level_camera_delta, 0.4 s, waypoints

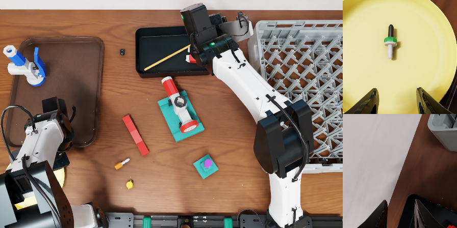R 145 698 522, 40 52 76, 34 68 -65, 24. L -373 832 144, -53 81 -26, -47 -3 88, 34. Camera 898, 0 94 34, 100 0 0

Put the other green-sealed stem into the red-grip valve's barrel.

R500500500500500500501 L487515483494498504499
